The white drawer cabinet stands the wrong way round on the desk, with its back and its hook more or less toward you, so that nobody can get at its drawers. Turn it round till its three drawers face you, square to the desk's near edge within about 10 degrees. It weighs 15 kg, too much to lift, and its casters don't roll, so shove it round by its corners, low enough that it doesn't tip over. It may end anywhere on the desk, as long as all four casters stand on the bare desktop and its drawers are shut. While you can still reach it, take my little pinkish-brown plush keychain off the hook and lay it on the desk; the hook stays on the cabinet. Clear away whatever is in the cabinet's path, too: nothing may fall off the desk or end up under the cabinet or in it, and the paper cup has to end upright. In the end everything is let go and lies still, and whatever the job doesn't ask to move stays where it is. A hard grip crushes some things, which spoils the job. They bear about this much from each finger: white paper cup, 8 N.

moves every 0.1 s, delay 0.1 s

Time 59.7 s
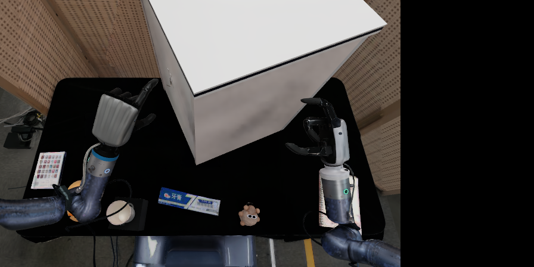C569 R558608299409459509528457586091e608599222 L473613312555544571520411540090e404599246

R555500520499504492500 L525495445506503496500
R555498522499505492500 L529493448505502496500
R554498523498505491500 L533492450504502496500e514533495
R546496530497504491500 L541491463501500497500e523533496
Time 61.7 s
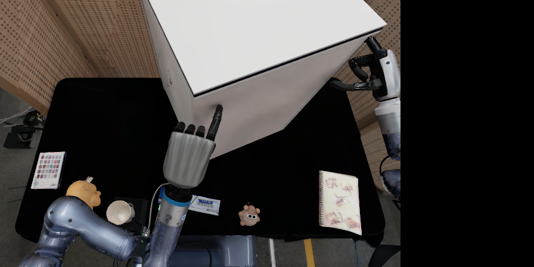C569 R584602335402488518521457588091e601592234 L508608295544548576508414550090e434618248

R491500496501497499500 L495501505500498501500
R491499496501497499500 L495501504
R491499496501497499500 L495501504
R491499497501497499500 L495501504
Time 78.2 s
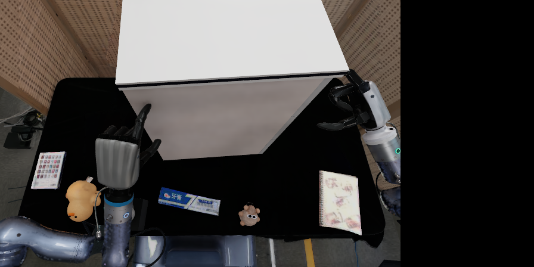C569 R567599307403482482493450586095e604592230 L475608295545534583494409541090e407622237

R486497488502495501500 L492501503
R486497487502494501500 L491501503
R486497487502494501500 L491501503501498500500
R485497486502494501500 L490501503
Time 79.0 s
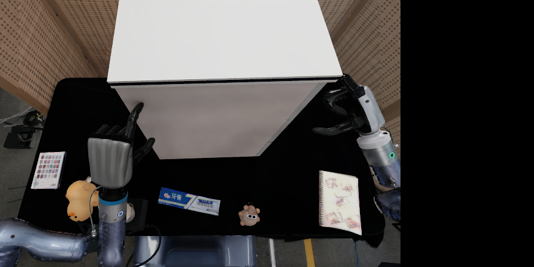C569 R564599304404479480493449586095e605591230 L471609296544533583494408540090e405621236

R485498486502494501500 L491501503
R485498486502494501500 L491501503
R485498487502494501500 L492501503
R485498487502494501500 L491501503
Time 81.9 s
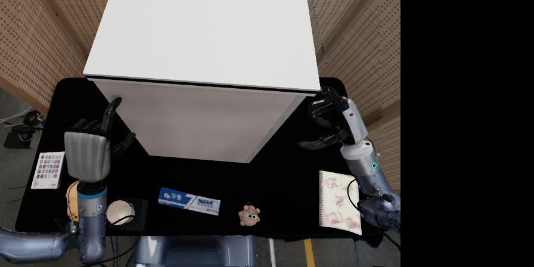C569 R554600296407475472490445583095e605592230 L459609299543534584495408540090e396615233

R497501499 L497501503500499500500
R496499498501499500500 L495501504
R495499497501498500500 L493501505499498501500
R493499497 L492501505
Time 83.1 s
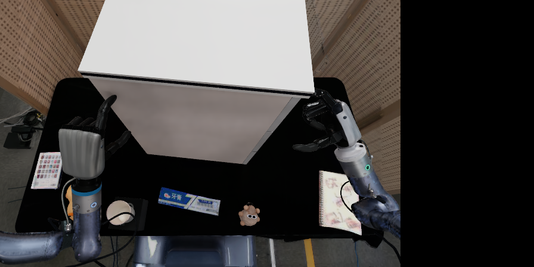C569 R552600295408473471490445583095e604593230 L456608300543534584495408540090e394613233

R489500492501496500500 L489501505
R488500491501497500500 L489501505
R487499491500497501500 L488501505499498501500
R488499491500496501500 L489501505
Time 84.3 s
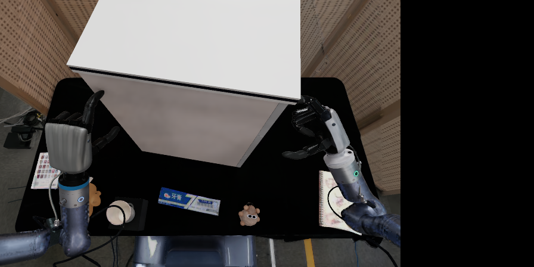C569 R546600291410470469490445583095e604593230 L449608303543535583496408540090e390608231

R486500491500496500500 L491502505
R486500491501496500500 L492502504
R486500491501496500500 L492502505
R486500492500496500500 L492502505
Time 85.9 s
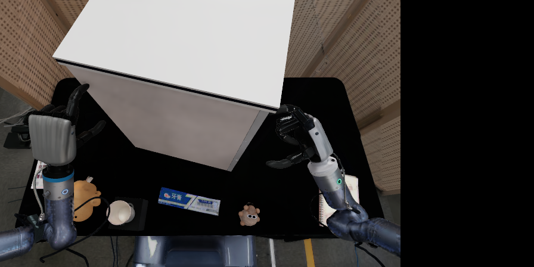C569 R537600286412467467490444582094e604594231 L440608307542537583498409541090e387603229

R485501493500497500500 L495502504
R486501493500497500500 L496501504
R487501493499496500500 L497501503499500502500
R489501494500496500500 L499502502
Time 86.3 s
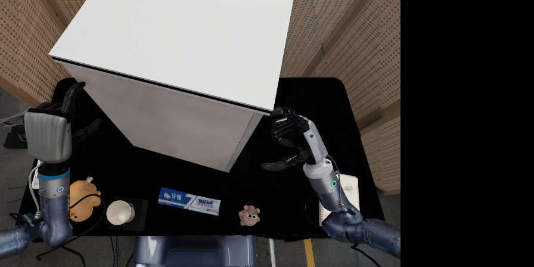C569 R534600284412466466490444582094e603595231 L438608308542537583499409541090e386602228

R491501495500497499500 L501502502
R492501496 L502502501
R492501496500497499500 L502502501
R493501496 L502502501
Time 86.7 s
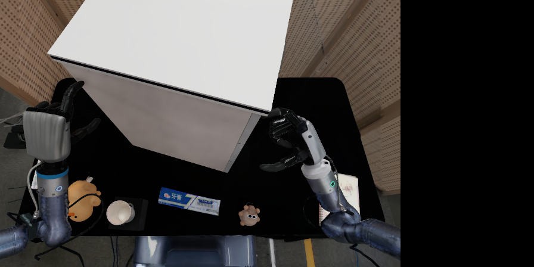C569 R534600284413465466490444582094e603595231 L437608308541538583499409542090e386601228

R493501496 L502502501
R493501496 L502502501
R493501496 L502502501
R493501496 L502502501
R493501496 L502502501
R493501496 L502502501
R493501496 L502502501
R493501496 L502502501
R491501495 L501502501
R490501495 L500501502
R488501494 L498501503
R486501493499497500500 L497501504499501502500
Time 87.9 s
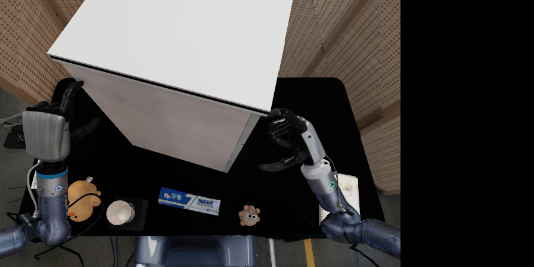C569 R533600284413465466490444582094e603595231 L437608308541538583499409542090e385601228

R485501493499497500500 L496501504
R484501492499497500500 L496501505
R484501492500496500500 L496502505499501501500
R483501492500496500500 L495501505
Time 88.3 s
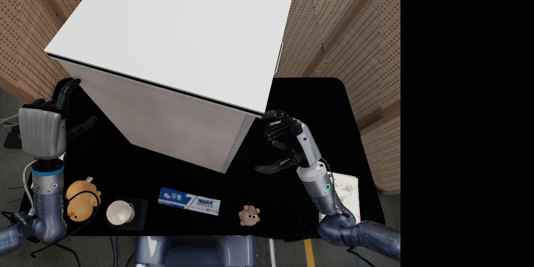C569 R531600283413464467491445583094e603595232 L435608310541538583500409542090e385599227

R483501492500496499500 L495501505498501502500
R483501492499496500500 L496501505
R483501492499497500500 L496501505
R484501493 L497501504
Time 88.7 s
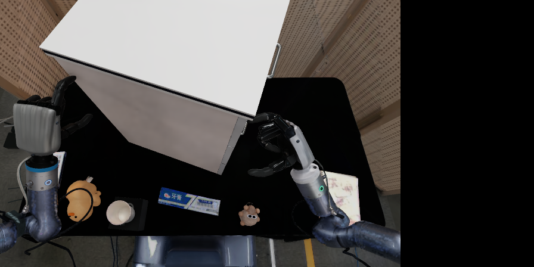C569 R527600281413464466490445583094e602596232 L432608311541540582501410544090e384598227

R484501493499497499500 L497501505
R484501493499496500500 L497501505499502501500
R483502493499496500500 L497501505
R483502493 L497501505498501502500
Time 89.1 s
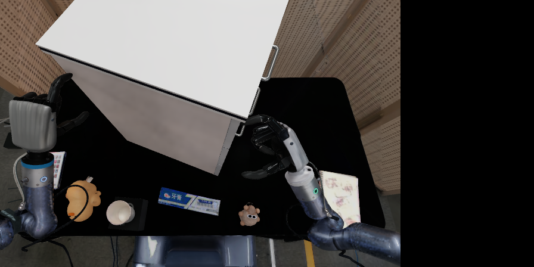C569 R524600280414462466491445583094e601597233 L429608313542540581501410544090e384597227

R484502493 L498501505
R484502493499497499500 L498501505
R483502493499497499500 L498501505
R483502493499497500500 L498501505499501502500
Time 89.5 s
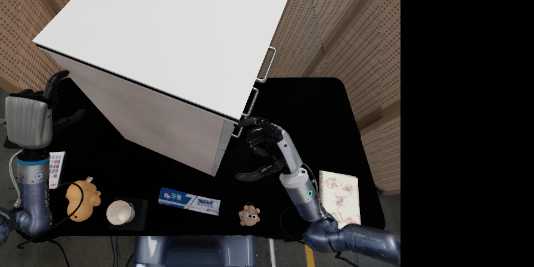C569 R521600279414462466491446583094e601598233 L427608315542541581501411545090e383595226

R500500500500500500500 L500500500500500500500
R500500500 L500500500
R504500501
R504502502 L502502500
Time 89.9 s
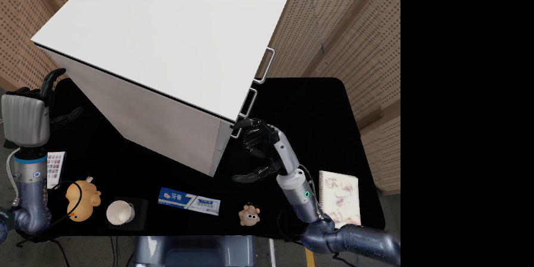C569 R520600278415461465490445583093e600599234 L426607315541541582501410545090e383595226

R503502502 L502502499
R502502501 L502502499
R501501501 L503502499
R501501501 L503505500
R501502501 L503507500498501501500
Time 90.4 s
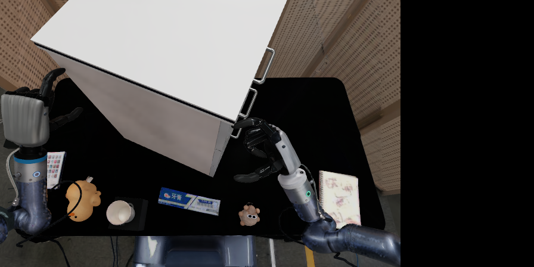C569 R520600278415462465490445583093e601599233 L426607315541541581501410544090e383595226

R499502500 L502506501
R497501499499499500500 L501505502
R496501499 L500506503
R496501498 L500506503498499501500
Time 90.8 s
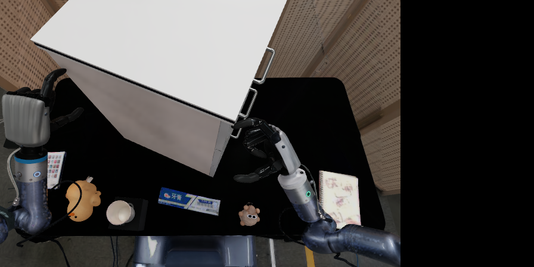C569 R520600278414462465490446583093e601598233 L426608315542541581501411545090e383595226

R495501498 L499506504497499501500
R495501498500498500500 L499506505497499501500
R494501498 L498506506497500501500
R492501497 L497506506497500501500
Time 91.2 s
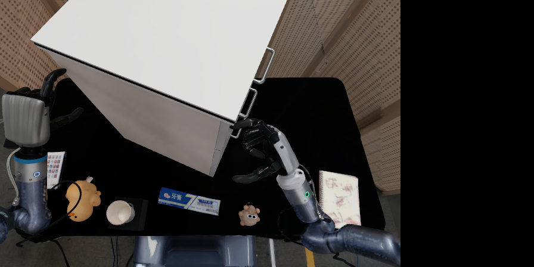C569 R520600278415461465490446583093e600599234 L426608315542541581501411545090e383595226

R490501497 L495506507497499502500
R489501496499499500500 L495506508497499502500
R488501496 L495506508497499501500
R488501496 L494506508497499501500
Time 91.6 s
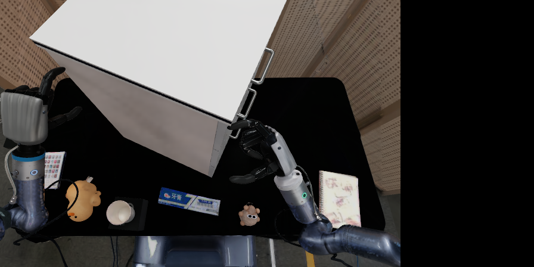C569 R518600278414461466491446583093e600600234 L425608316542542580502411546090e383594226

R487501496499497500500 L494505508497499501500
R487501495498497500500 L494505508497499501500
R487501495 L495505508497499501500
R487501495 L495505508497500501500
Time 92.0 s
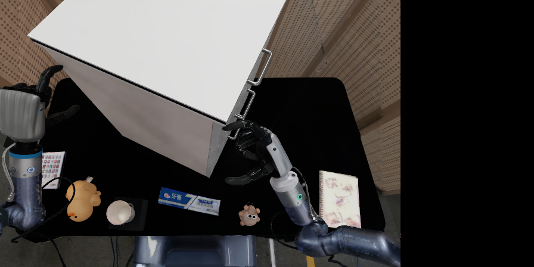C569 R516600277415460466491447584093e599600234 L423608318542543580502412547090e383593226

R487501495 L495505508497500501500
R486501495 L495505508497499502500
R486501495 L496504508497499501500
R486501495499497500500 L496504508
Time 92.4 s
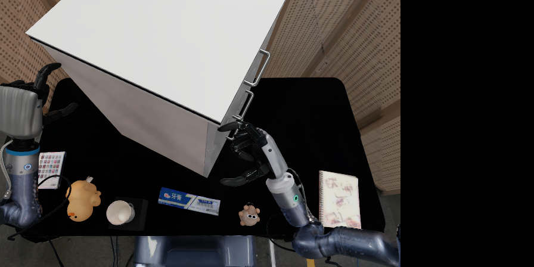C569 R513600277415460466492447584093e598601235 L422608319542544579502412548090e383592226

R487500495 L496504507
R486501495 L496504507
R486501495 L497504507497500501500
R486500495499498500500 L497503507497500501500
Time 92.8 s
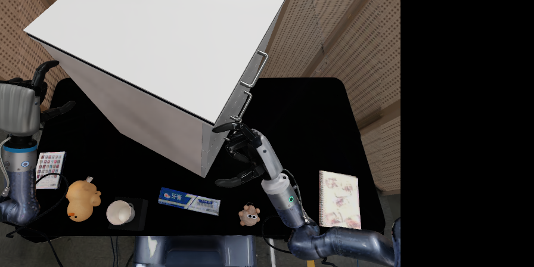C569 R511600276415459466492447585093e597602236 L420608321542545579502413549090e383592226

R486500495 L497503507
R486501494499497500500 L498503507
R487501495499497499500 L498503506
R486500495499497499500 L498503506498500501500
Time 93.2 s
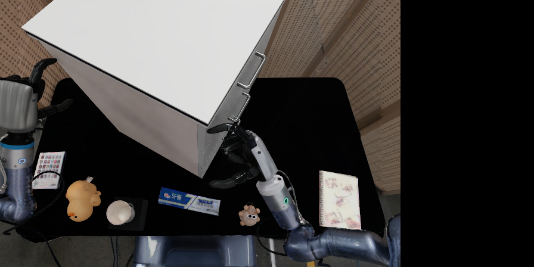C569 R508600275415458467492448585093e596604236 L418608322542546578502413550090e383591226

R486501495499497499500 L498503506497500501500
R486501495499497500500 L499502506
R486501495 L499502506
R486501494 L499502506498501500500
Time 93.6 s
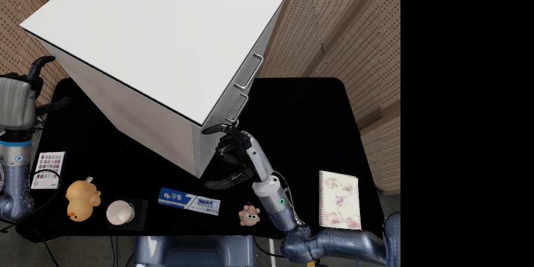C569 R506600275416458467492449586093e595604237 L417608324542547577502414551090e383590226

R486501494 L500502506
R486501495499497499500 L500502506
R485501495499497499500 L500502506
R485501495499497499500 L500502506498501501500
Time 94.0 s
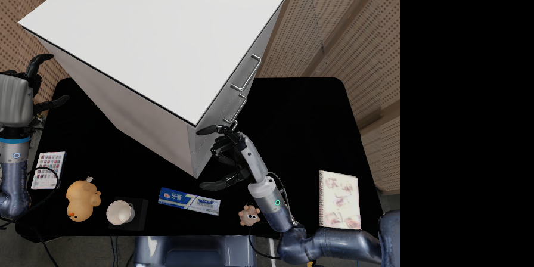C569 R504600275416458467492449586093e594606238 L415608325542548577502415552090e383590227

R486501495 L501501506
R486501495499498500500 L501501505
R487501495 L502501505
R488501495499497499500 L502501505498501500500
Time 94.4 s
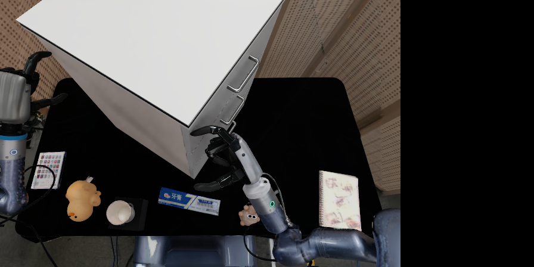C569 R501600274416457468492450586093e593607238 L414608327542549576502415553090e383590227

R490501496499497499500 L504501503
R492501496 L504501502
R493501496 L505501502
R493501496 L505501502
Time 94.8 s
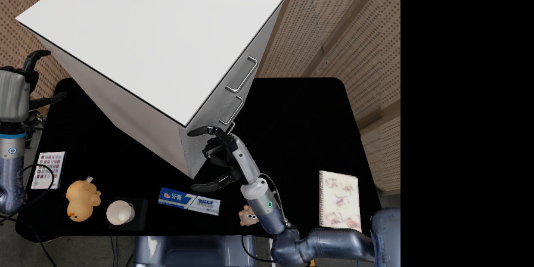C569 R500600274416456467492451587093e592607239 L413608327542549576502416554090e383589227

R493501496 L505501502
R493501496 L505501501
R493501496 L505501501
R493501496 L505501502
R493501496 L505501502
R493501496 L505501501
R493501496 L505501501
R493501496 L505501502
R493501496 L505501502
R493501496 L503501496499502501500
R493501496 L500501491499503501500
R493501496 L503501486498508501500
R493501496 L503502485496511501500
R493501496 L506501486496513503500
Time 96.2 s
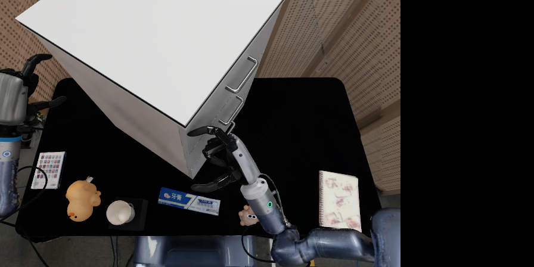C569 R500600274416456467492451587093e592607239 L415608324549551571506417556090e382587225

R493501496 L508502487495514503500
R493501496 L508502489496513502500
R493501496 L508501491497511502500
R493501496 L508501497498506502500
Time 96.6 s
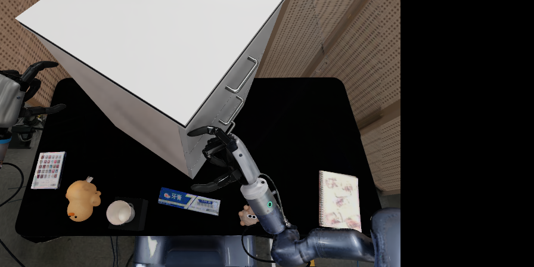C569 R500600274416456467492451587093e592607239 L418608319561555557517421558090e382584225

R493501496 L506501503
R493501496 L504502504
R493501496 L504502504
R493501496 L505502505
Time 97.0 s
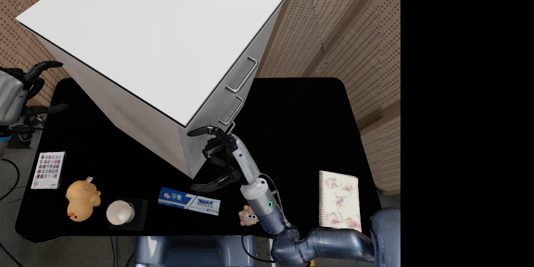C569 R500600274416456467492451587093e592607239 L419608319562557555520421558090e382584226

R493501496 L504502504
R493501496 L505502503
R493501496 L506502503500501500500
R493501496 L507502503
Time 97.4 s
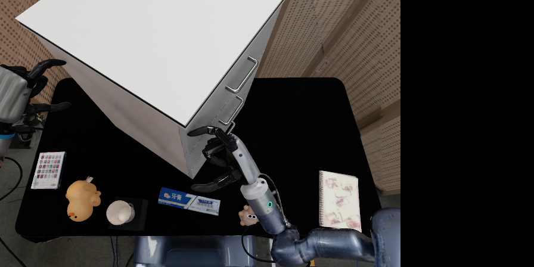C569 R500600274416456467492451587093e592607239 L420608321561557555520421558090e383584226

R493501496 L506502502
R493501496 L506502502
R493501496 L506502502
R493501496 L506502502
R493501496 L506502502
R493501496 L506502502
R493501496 L506502502
R493501496 L506502502
R493501496 L506502502
R493501496 L506502502
R493501496 L506502502
R493501496 L506502502
R493501496 L506502502
R494502497 L505502503
R495503498 L504502503
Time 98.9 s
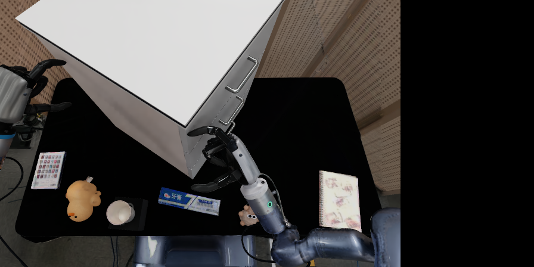C569 R500600274416456467492451587093e592607239 L421608321562556555520421558090e383585227

R495504498 L504502504
R496504499499499498500 L503502504499500501500
R495504499 L503502505
R494505499 L502501506
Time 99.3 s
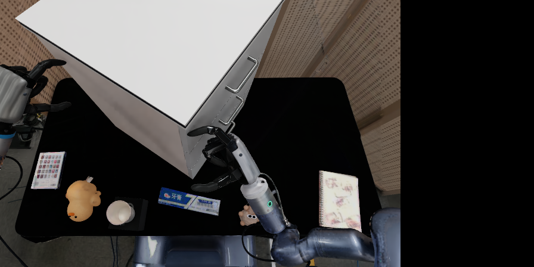C569 R500600274416456467492451587093e592607239 L420608321562556555521421558090e383585227

R492505499 L501501506498499501500
R490504498 L500502507
R489504498499500498500 L500502508
R488504498 L499502508
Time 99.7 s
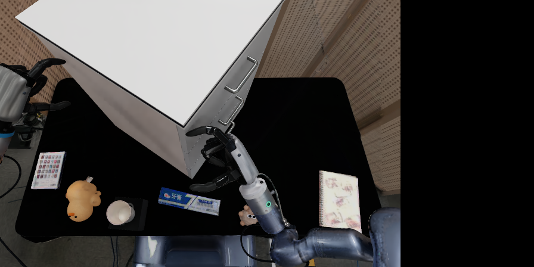C569 R499600274416457468492451587093e592608239 L420608322561557555521422559090e383584227

R487504498 L499501508498498500500
R486504497 L499501508
R500500500500500500500 L500500500500500500500
R500500500 L500500500500500500500
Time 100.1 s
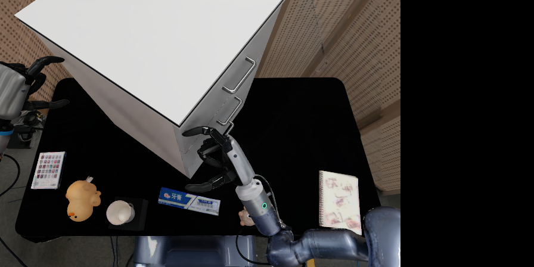C569 R497600274416457469493451587093e591609239 L419608323561557555520422559090e383584227

L504500496
L503502497
L502501498
hold
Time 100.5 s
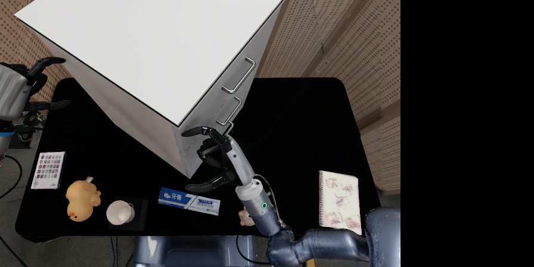C569 R497600274415457469493451587093e591609239 L420608322561557555520422559090e383584227

hold
L498501501
L496501503500499501500
R498501499 L497501504
R497501498 L500502503
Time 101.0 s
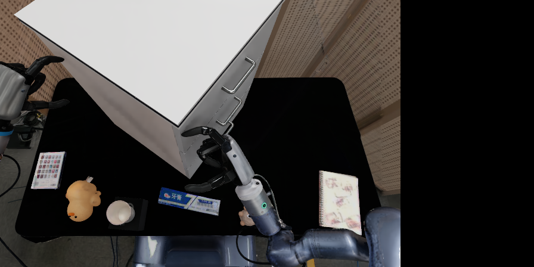C569 R497600274415457469493451587093e591609239 L419608323560557556520422559090e383584227

R497501498500499499500 L502501503499499500500
R496502498 L502501503
R494502497 L501501504
R493502497 L501501505
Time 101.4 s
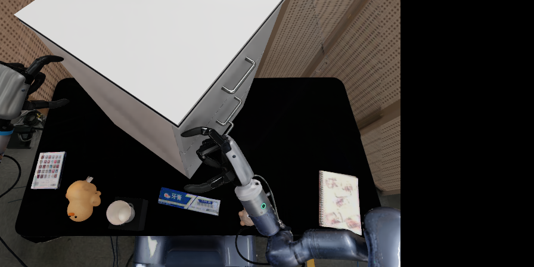C569 R497600274415457469493451587093e590610239 L419608323560557556519422559090e383584227

R491502497 L500501506
R490502497 L499500506
R489502497 L499500506498499500500
R488502497499498498500 L499500507
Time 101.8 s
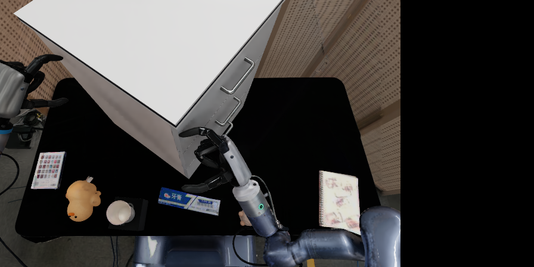C569 R495600274415457470494451587093e589611239 L418608324560557556520422560090e383584227

R487502497 L498500507499498500500
R487502497 L499500507
R487502497 L499500506
R487502497499499499500 L499500506499499500500
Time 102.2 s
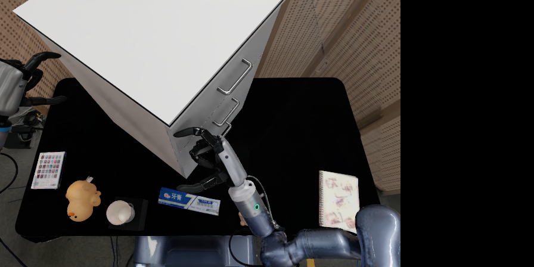C569 R493600273415457470494451587093e588611240 L417608325559558556518423561090e384584227

R487502497 L500500506
R488502497 L500500506
R488502497498498498500 L500500506499500500500
R487502497498498498500 L501500505
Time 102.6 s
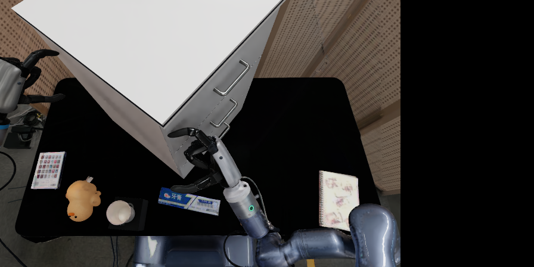C569 R490600273415457471495452587093e586613241 L415608327558559556518423561090e384584228

R487502497 L501500505499499500500
R487502497 L501500505
R487502497 L501500505498500501500
R487502497 L501499505
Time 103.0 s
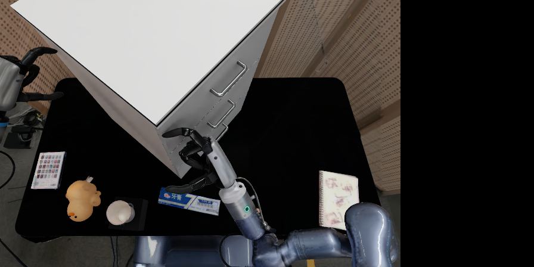C569 R488600273414457471494453588093e584614241 L414608328557559557516424563090e384584228

R487502497 L502500505
R487502497499499498500 L502500505500500500500
R488502497 L502500505
R488502497 L503500505499500500500
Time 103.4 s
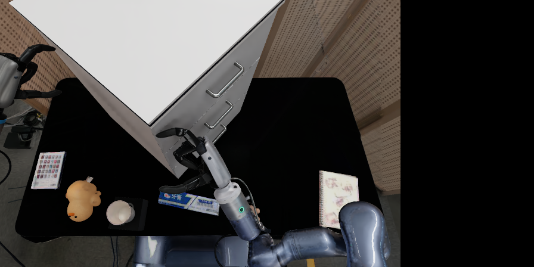C569 R485600273414457472495453588093e582615242 L412607330556560557516424563091e384584228

R487502497 L503499505
R487502497 L503500505
R487503497 L503499505499500500500
R487503497499498498500 L503499505
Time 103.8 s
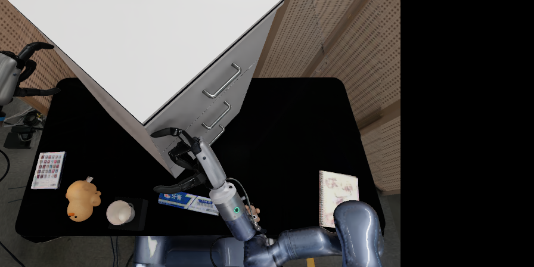C569 R482600273414457473495453588093e580616242 L411607331556560557516425564090e385584229

R487503497499498498500 L503500505
R487503497499498498500 L503499505
R487503498499498498500 L504499504499500500500
R487503498499498498500 L504499504
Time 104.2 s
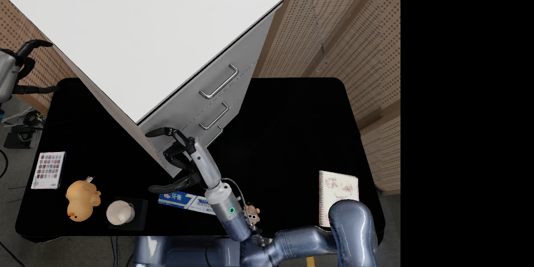C569 R480600273414458473495454589093e578617243 L410607333555561557515426565090e385584229

R487503498 L504500505
R487503498 L504500505500501501500
R487503498499499498500 L505499504499500501500
R488503498 L505499504
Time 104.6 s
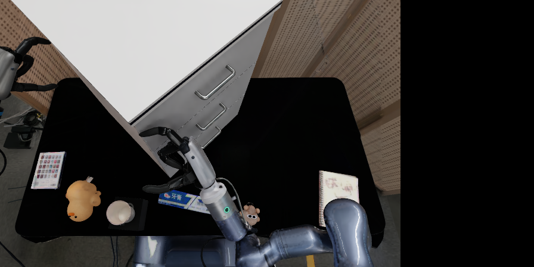C569 R477600273413458473495454589093e576618244 L409607334554562557514426566091e385584230

R489503498499498498500 L505500504
R489503498499498498500 L506500503
R490504497 L506500502
R492504497 L507500501
